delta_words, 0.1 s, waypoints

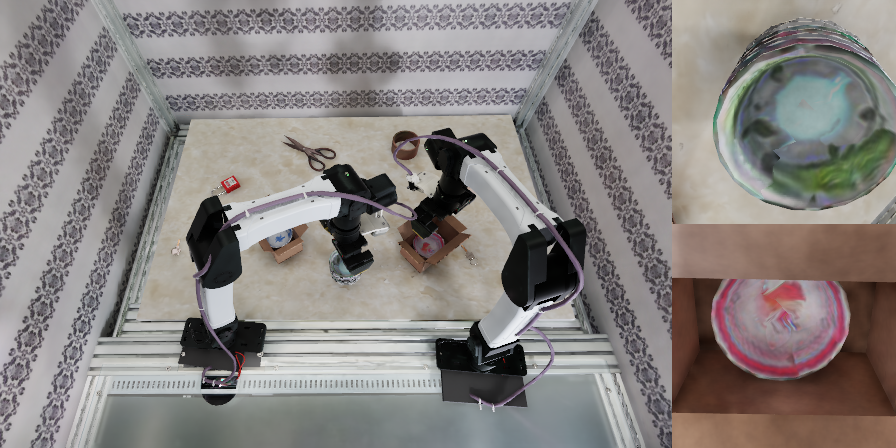R 225 769 454, -1 100 0, 77 1 64, 92. L 2 776 382, -2 100 0, 47 1 -88, 92. Camera 925, -2 87 50, 100 2 0

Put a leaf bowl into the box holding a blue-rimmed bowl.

R up 4 near 2 tipnear 1 tipright 1 open 1 L right 1 up 6 near 2 ccw 1 open 1
